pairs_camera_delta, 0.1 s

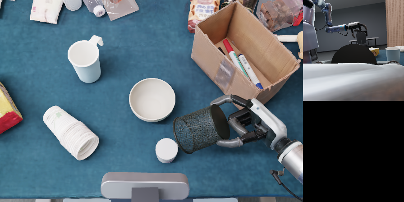R 148 49 760, -99 -1 -14, -6 -85 53, 82, tips -18 80 132, -30 151 144, -34 76 91, -46 75 79, -60 76 58. L -380 -13 706, 56 -2 83, 5 -100 -5, 103, tips 7 69 136, 16 163 136, 25 79 87, 42 76 78, 55 79 64. Camera 859, 1 -42 -91

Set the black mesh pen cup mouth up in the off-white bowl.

R: position x=-12 y=-6 z=-4 rotation rx=-1.4 ry=-5.3 rz=+1.7 grip=-45 thumb thumb_x=+0 thumb_y=+0 thumb_z=+0 index index_x=+0 index_y=+0 index_z=+0 | L: position x=+33 y=-3 z=-3 rotation rx=+1.0 ry=+6.2 rz=+1.1
